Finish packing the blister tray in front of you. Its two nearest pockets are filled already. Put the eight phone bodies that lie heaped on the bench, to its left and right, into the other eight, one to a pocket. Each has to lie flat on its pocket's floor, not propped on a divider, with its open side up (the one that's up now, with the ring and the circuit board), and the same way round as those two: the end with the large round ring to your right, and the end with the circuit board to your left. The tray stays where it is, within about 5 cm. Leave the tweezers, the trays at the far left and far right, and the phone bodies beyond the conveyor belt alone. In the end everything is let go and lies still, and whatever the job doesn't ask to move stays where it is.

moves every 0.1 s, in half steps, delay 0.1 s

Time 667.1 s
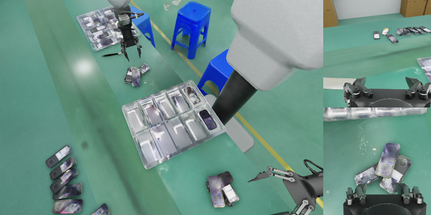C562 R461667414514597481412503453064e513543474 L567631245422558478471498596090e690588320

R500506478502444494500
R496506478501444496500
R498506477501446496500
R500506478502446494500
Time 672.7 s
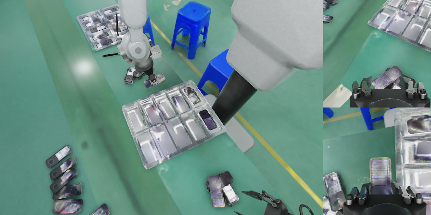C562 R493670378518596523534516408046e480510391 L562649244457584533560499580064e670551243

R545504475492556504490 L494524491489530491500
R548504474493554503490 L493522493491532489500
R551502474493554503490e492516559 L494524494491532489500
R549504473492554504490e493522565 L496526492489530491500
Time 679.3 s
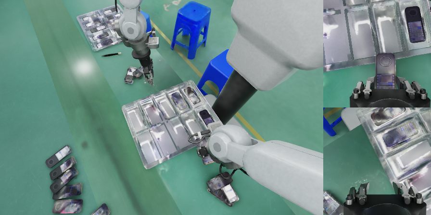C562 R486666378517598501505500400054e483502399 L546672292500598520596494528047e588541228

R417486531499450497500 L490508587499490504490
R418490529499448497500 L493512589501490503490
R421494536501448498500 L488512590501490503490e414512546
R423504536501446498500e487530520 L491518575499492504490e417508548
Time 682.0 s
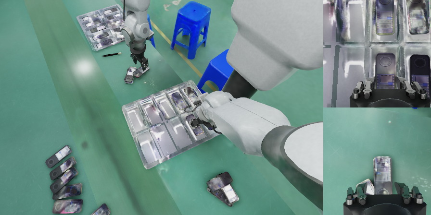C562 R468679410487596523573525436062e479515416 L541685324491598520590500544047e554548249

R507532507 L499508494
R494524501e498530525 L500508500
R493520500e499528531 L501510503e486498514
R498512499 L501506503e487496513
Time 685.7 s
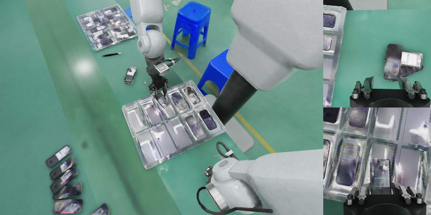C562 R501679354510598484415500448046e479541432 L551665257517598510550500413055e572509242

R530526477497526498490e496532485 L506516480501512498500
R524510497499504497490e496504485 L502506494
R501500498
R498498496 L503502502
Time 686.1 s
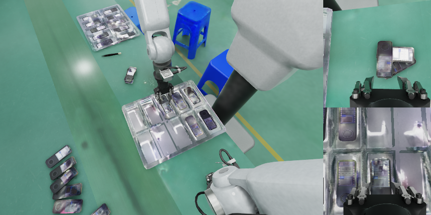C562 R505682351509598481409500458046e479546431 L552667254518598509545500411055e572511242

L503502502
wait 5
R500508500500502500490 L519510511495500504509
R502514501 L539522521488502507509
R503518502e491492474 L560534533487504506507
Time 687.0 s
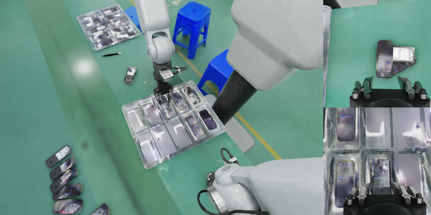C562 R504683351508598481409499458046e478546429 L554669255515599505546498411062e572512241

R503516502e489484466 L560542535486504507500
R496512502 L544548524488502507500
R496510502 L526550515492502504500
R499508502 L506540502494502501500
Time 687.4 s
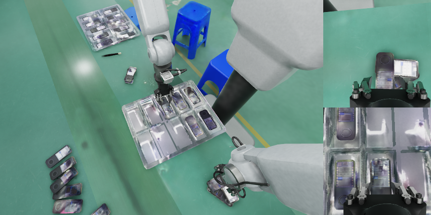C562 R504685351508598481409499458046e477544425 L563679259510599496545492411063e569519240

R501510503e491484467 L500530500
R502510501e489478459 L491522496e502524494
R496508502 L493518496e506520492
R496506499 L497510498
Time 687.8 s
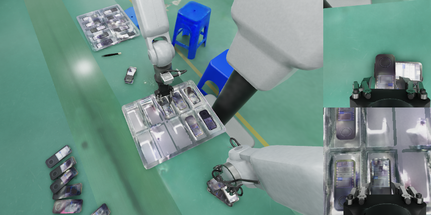C562 R505687351509598481409500458046e475543421 L563684259510599496544491411063e568524240

R494504501 L496502499
R494502501 L496500499
R494504501 L496500499
R496504502
R496502502
R496502502
R496504502
R496502502
R496502502500502500514 L500502500499500502474
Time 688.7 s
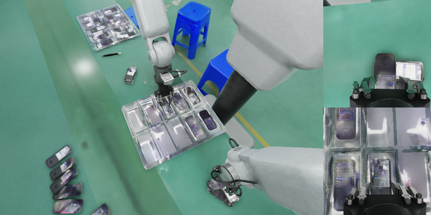C562 R505687351509598481409500458046e475543420 L563684259510599495544491411063e568525239

R496502502500502500508 L498502499500500500474
R496502502500502500506e497492486 L502502501500500500482
Re497490486 L500502500500500500492
L502500501500500500492
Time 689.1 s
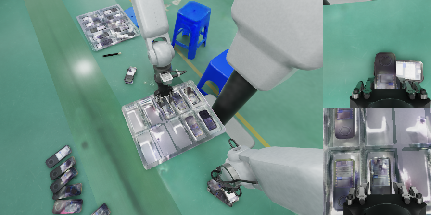C562 R505688351509598481409500459054e475542420 L562684259510599495544491411047e568525239

L502500501500500500492
R500474500500496500500 L503484502
R499450502500494500500 L502468504
R489440505500474500500 L499450504500498500490
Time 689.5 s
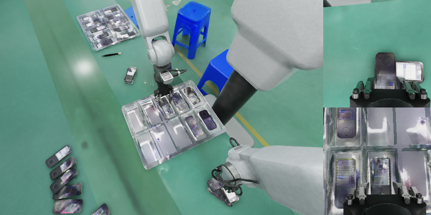C562 R505683351509598481410500456054e475537419 L563682260510599495544491411047e569523239

R479442513502452501500e505410474 L501440510500496500490
R460450521502444504500e506408466 L490444522503480499490
R452458528501444506500 L481452536504466498490
R445470536501446506500 L464470543503462499490
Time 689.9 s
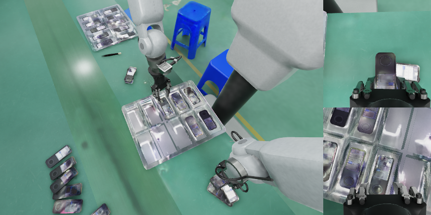C562 R501673355515598487433500426054e477524417 L562671264512599498556492418047e572516239

R446476538502446504500 L458484549503462502490e509512489
R443482539502446504500 L457496551503462502490e503528488
R440484539502446504500 L458504552504460501490
R442486541502446504500 L454508551504460501490
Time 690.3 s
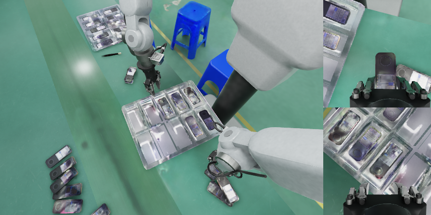C562 R491670363518598494469500405054e478515414 L554669275512599505578494437047e573519238

R442488541501446506500e506480499 L455510547504462501490
R446488541501446506500e507486504 L456508548504462501490
R449488541501448503500 L458508549503462502490
R447488539501446503500 L457508551503462502490
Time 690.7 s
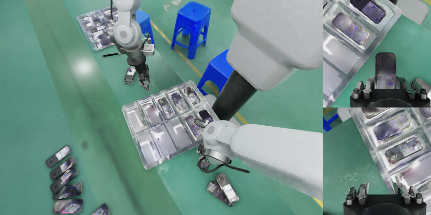C562 R482668370516599500505500400054e480512414 L547671284510599510591495459047e571525237

R447488539501446503500 L456508552504460501490
R450488539501448503500 L454508551503460502490
R449490541499448502500 L455508549505462503490
R451490542499446502500 L458510552505462503490
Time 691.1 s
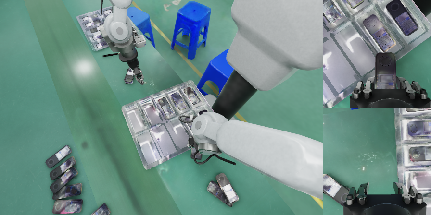C562 R471666378512599507550500413054e480510415 L537673296505599516599497490047e569534237

R451492542499448502500 L458510549503460502490
R452494540499448502500 L460512550503460502490
R451498542499450502500e502484482 L457514551504462505490
R455504542500448500500e500482464 L462520549504462505490e477538516
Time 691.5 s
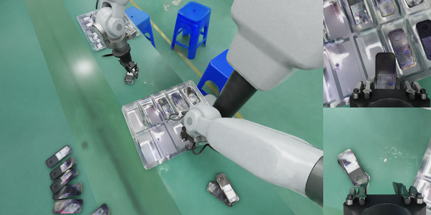C562 R461665385507599508580499439054e481510418 L529675306497598518598499519047e567544238

R452508550503446502500 L465524546503462502490e473536523
R458518542502450501500 L472528532499470502490
R468526541501454498500 L478530526501474503490
R484516528503474499500 L489516517502486501490e491516511
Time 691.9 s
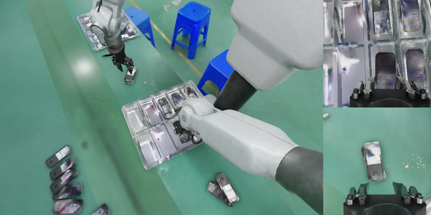C562 R451669392502600509597500475054e480510414 L523680315491598519591501542047e564552241

R496504517 L496504502e491498506
R503500507 L496500495
R504500505 L496500495
R504500505 L498500496
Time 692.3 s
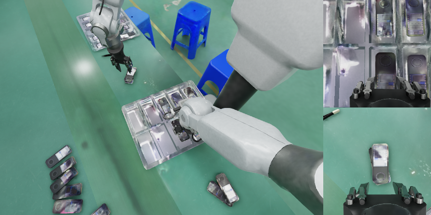C562 R451669394502600510597501478054e480511413 L523681315491598519590500543047e564553242

R504498505
R502498504
R502500504
hold
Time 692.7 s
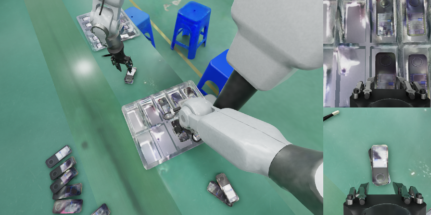C562 R451669394502599510597500478054e480511413 L522681315491598519590500543047e563553242

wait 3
R503514517500500500509 L498508499
R508528534500500500509 L498516496
R513542549500502500507 L501518496e477484516
R512550551e494542542 L506518499e470476521
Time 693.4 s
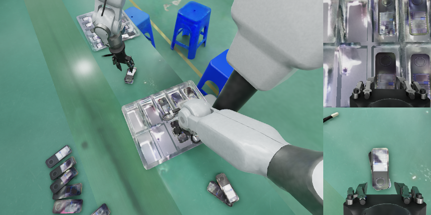C562 R452673399502599510597501478062e479514415 L522683315491598519590500544047e562553243

R508550539e493546536 L501514496
R506548521 L501512496
R503538507 L500510500e475480519
R499528504 L503510502e468472527
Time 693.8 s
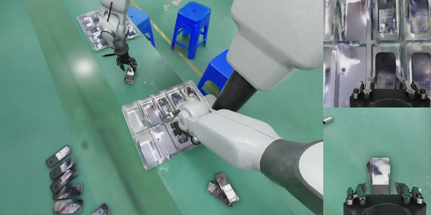C562 R453682404502599510597500477063e478521419 L522686315491598520590500544047e558550246

R497522501 L499508494
R497518501e496522509 L499510494
R498512499e499514512 L500506500e488492511
R497506501 L503504502e489490509
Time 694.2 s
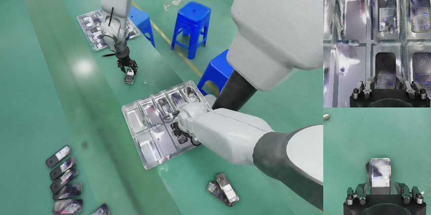C562 R453685404502599510597500477063e477524419 L522687314490598519590500544047e555548248

R496502502
hold
hold
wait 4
R500502500500498500474 L502500501500498500514
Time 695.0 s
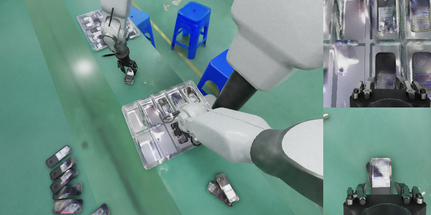C562 R453686404502599510597500477063e477525419 L522687314491598519590500543047e554547250

R500504500500498500474 L500500500500498500508
R500504500500500500482 L502500501500500500506
R500502500500500500492 Le494492506
R500502500500500500491 Le494492506
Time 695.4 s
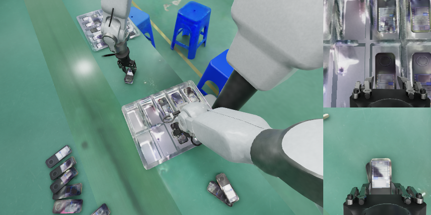C562 R453686404502599510597500477046e477525419 L522687314490598519590500544055e554546250

R500502500500500500491
R499478497500504500490 L500484500
R501454496500508500490 L500468500
R507446478498528499490 L503450492
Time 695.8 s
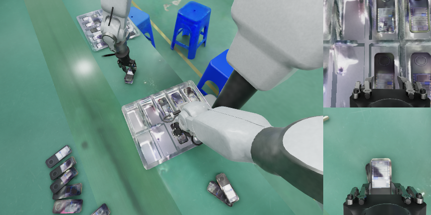C562 R453682405503599511597500475046e478523421 L522684314490598518590501544055e554543249

R514452464497548501490 L508440488
R522466450497554501490 L524442468e523428484
R527478441497554501490e501480484 L537448452501502498500e530422479
R528488440497552501490e496482463 L552464433
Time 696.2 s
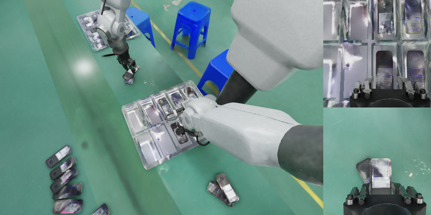C562 R458676396507599508579499439046e480519424 L526673308491598519590500543055e559532245

R527490448502550501490 L551474431
R528494447500552500490 L557484430500502500500
R532498442498552499490 L557486430e546454478
R532502445500552500490e493498467 L558488428e547458481
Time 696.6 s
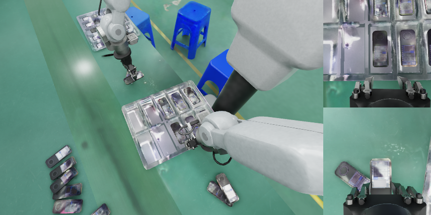C562 R463674386509600505549500413046e479517419 L536669294490598519591501542055e570523239

R535502444501552498490e493498467 L556488427
R533502447501550498490 L555490428499500497500
R532502445500552500490 L555488428
R535502447500552500490 L552488426500502500500e570474477
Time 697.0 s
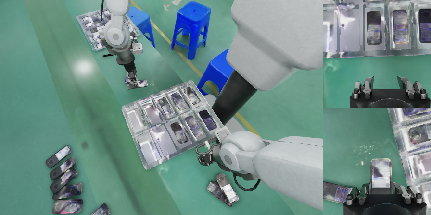C562 R468675375510600501510500401046e478518415 L547667280491598519591500541055e581516235

R537502445499550497490 L554488426e576478476
R535502447499552497490 L555488428
R534502446500552500490 L552488429
R537504445498552499490 L553492427
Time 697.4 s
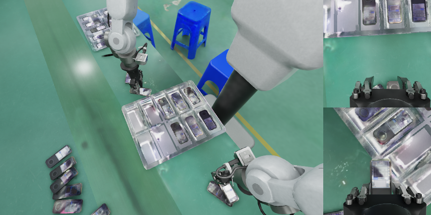C562 R473675365509600498475500403046e477520414 L556665267491598520592500540055e593512231

R539504445499552497490e493532507 L551494423498500499500
R537506445499552497490e493538507 L550498425
R539508445498552499490 L549502427e562500491
R537514448498552499490 L542512437e553512489
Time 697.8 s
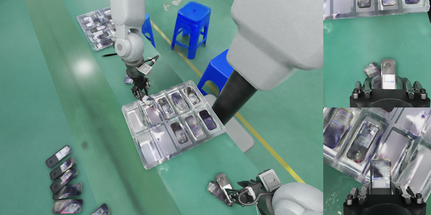C562 R479676353507600494435500424046e475528414 L568664251492598519592500538055e604509230

R540516447499552497490 L532518449500500500500
R534526453499552497490 L523520462
R533534454498552499490 L524520471
R523524477499530497490e496528481 L514512483
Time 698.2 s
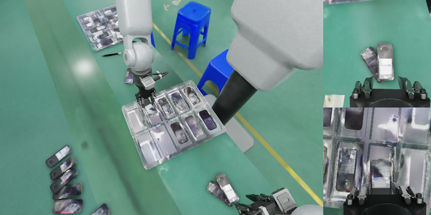C562 R484680343503600491411499455046e474536413 L573668243492598519593500538055e610511228

R514510493499506497490e498500482 L506504492
R496500499
R497498498
hold
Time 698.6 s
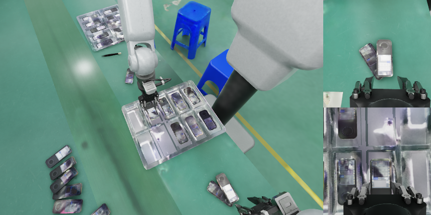C562 R486682342505599490409500458046e474539411 L574668242492598519592500538055e610512228

hold
hold
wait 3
R499508497 L494514520495500504509
R501514496 L486526539489500505509
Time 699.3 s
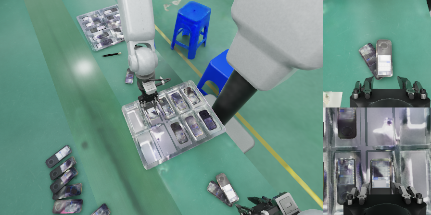C562 R486682342504599491409500458046e474538411 L573669242491598518592501539056e609513228

R501518496e497490465 L488538564489502505506
R502518497e498482456 L482544567487502508500
R494512501 L489548555491500506500
R496510499 L493548539492500504500
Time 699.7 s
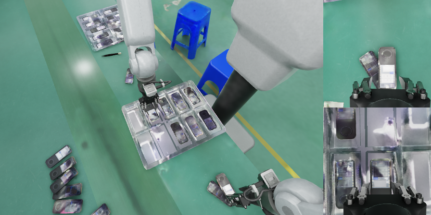C562 R486685342505599491409500458046e473537405 L570678253485599508592511538063e604521226

R498510499e500488471 L497540515e491546492
R500510500e500484464 L500530507e499534494
R496508502 L498522496
R494508498 L498518496
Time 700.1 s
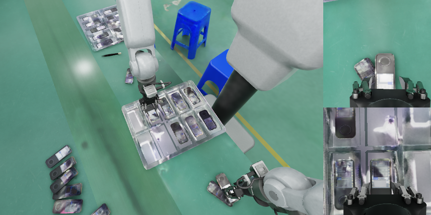C562 R486687342504599491409500458046e473535400 L569685254484599505592512538063e602529225

R497506501 L498510499
R501504503e500492486 L499504502
Re502492487
hold
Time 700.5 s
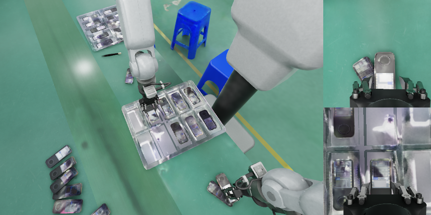C562 R486688342504599491409500458046e473535399 L569686254485599505592512538063e601530225

hold
hold
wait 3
R498500499500500500514 L498502499500500500475
R498500499500500500508 L497504498500500500475
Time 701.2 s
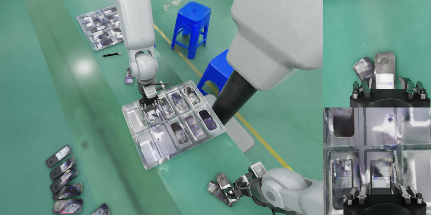C562 R486688342504599491409500458048e473534398 L569686254484599505592513538056e601530225

R500500500500500500505 L498502499500500500482
Re502492487 L500500500500500500492
Re502492487 L500500500500500500492
L500500500500500500492
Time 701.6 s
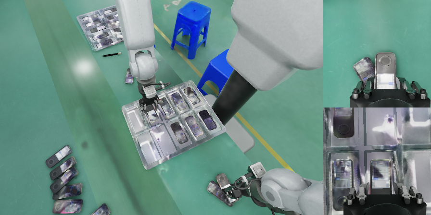C562 R486688342505599490409500458054e474533398 L569686254484599505592513538047e601529225

R499472502 L499474504
R499446502 L499448509
R483430529496510499500 L467438536503500499490
R467426560496518499500e518424577 L437444559507498497490
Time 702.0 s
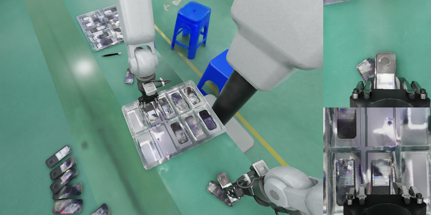C562 R485679343504599490409500459054e475527403 L567679257485599506592512539047e600526226

R452448598497524498500e522438597 L404462575507498497490
R441470610496524499500 L396484577506498499490
R441488622496524499500 L395498582506500499490e417532519
R443492621494524498500 L397502578507500497490
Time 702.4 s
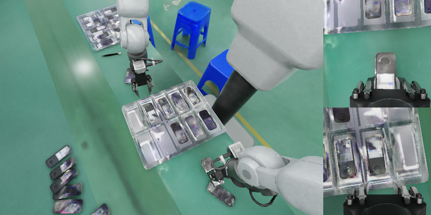C562 R477672361504599487404500471054e479519419 L550674270487599509591509540047e590526229

R442494620494526498500 L393502578507498497490
R436496621496528499500 L394502573506498499490
R437498619496526499500 L392504575506498499490
R437500619494524501500e560528612 L395504574505498496490e404516561
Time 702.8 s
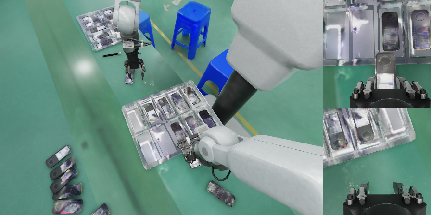C562 R464672387503599483401501488054e488519442 L526675289489598515591504542047e571533237

R441510610494524501500e557542605 L397510571504498498490e408516566
R448520595493526500500 L399516565506498499490
R463526574494518501500 L423530550504496498490
R471528558497514501500e524542540 L440538537503496499490
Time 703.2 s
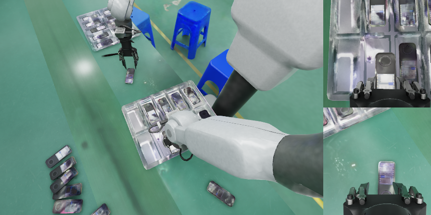C562 R455674405500598480400500500054e495524456 L509677302490598518590501543047e557537247

R487518530498508499500e517532528 L474526517
R496508509 L492508502
R503502499
hold
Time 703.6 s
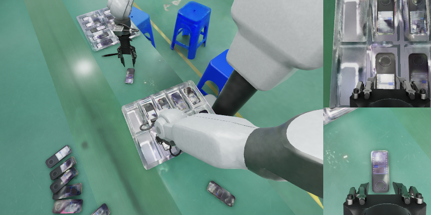C562 R452677411499598479400500505054e497529459 L504681305490598519590501544047e552542251

hold
R500512478500500500509 L500508500
R499524458500500500509 L499518502500502500490
R501534462501498498507 L501520503
R504544479 L503518499
